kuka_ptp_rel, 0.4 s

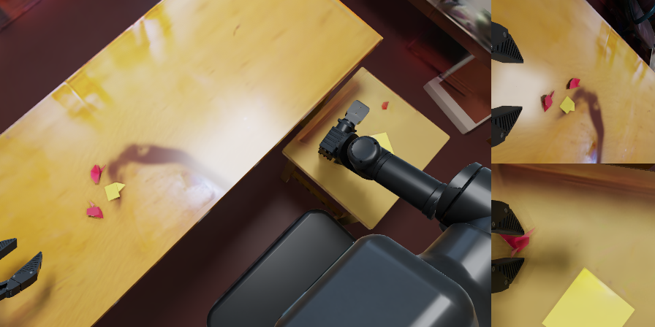R joints 17 -20 1 -87 -97 2 -66, 224 -382 -261, -3 -15 -99, -99 -16 5, 31. L joints -30 56 -15 -79 13 18 -81, 505 344 113, 24 -66 -71, -94 -34 0, 56. Camera 198 21 904, 16 -16 -97, -69 -72 0

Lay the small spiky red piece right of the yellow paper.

R: PTP_REL {A1 2.01, A2 -0.56, A3 -1.00, A4 -4.51, A5 -0.66, A6 -0.02, A7 -2.67}
R: GRIP(14.9)
L: GRIP(57.4)
